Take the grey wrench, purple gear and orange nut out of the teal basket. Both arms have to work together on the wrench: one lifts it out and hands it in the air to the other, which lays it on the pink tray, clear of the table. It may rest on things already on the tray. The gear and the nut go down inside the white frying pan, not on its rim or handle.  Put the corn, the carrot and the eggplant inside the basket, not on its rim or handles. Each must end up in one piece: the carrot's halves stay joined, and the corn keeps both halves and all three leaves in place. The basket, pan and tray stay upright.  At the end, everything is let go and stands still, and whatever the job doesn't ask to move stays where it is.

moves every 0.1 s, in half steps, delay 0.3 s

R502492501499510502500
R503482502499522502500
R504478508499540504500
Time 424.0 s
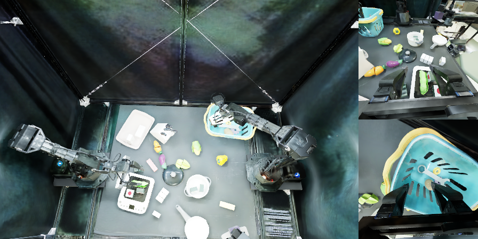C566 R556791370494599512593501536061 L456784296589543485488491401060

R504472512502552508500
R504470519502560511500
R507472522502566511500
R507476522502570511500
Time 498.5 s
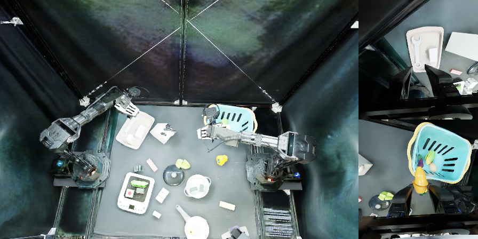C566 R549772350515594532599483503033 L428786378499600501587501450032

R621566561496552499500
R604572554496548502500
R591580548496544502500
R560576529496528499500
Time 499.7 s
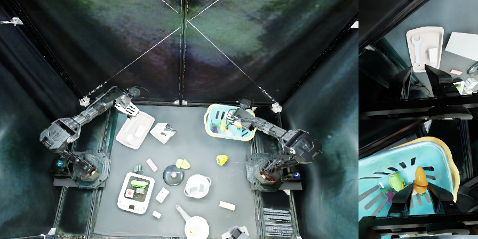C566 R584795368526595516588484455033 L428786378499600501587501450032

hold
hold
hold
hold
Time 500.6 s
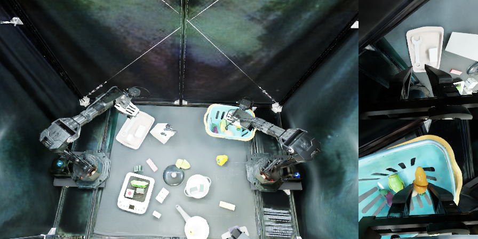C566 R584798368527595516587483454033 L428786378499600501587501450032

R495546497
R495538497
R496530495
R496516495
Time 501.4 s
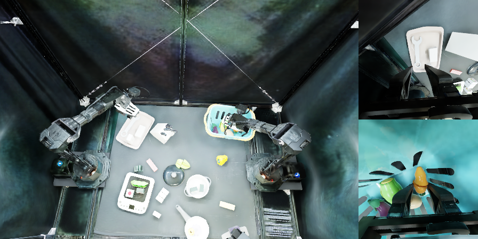C566 R584811369527595516587483454033 L428786378499600501587501450032

hold
R497500498
hold
hold
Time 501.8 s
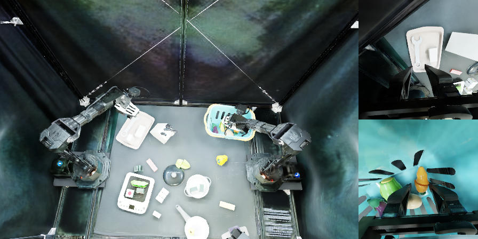C566 R583811368527595516588483455047 L428786378499600501587501450032

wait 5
R500480500
R498462499
R498436503
R493420507503498502500
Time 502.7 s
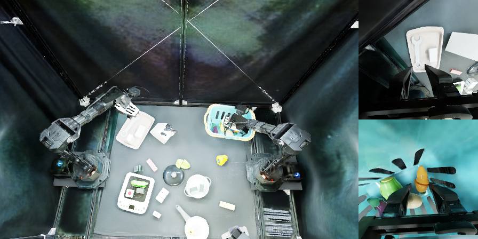C566 R583811368527595516587482455047 L428786378499600501587501450032

R494396508
R494378508504498501500
R494376508
R493380507
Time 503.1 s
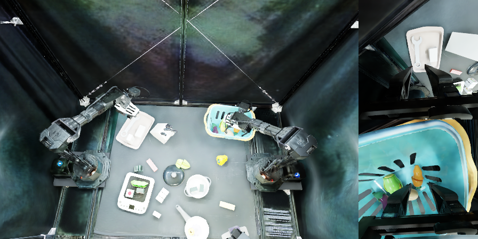C566 R584799367528595516587482455047 L428786378499600501587501450032

R494404505501500503500
R495426507
R496456509
R498474511
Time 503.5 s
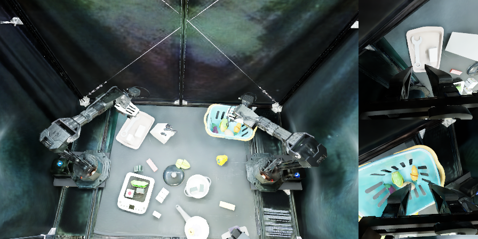C566 R584782367528595516587481455047 L428786378499600501587501450032

R495484511
R498488511
R498490511
R498490511
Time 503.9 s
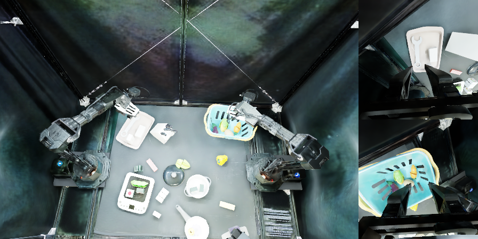C566 R583776367528595515588481455047 L428786378499600501587501450032

R499492509
R501494506
R502496504
hold
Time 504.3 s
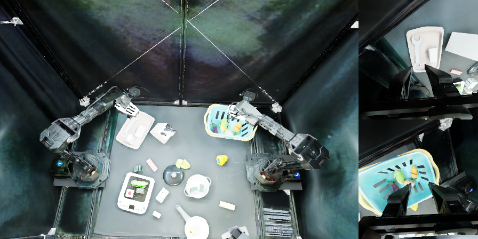C566 R583775368527595516588482456047 L428786378499600501587501450032

hold
hold
hold
hold
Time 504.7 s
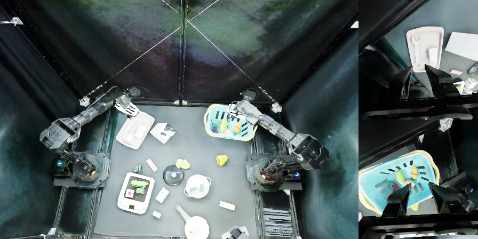C566 R583774368527595517588483455047 L428786378499600501587501450032

hold
hold
hold
hold
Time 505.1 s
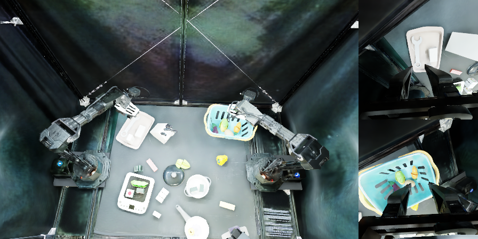C566 R583774368527595517588483455047 L428786378499600501587501450032

hold
hold
hold
hold
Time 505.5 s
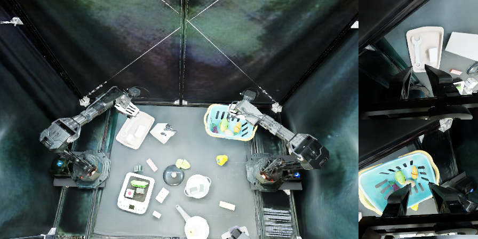C566 R583774368527595517588483455047 L428786378499600501587501450032

hold
hold
hold
hold
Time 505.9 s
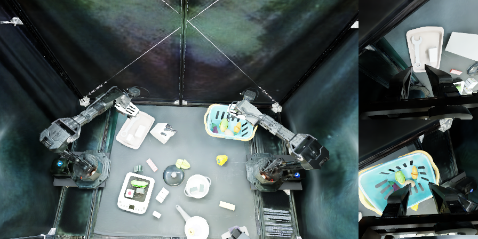C566 R583774368527595517588483455047 L428786378499600501587501450032

done
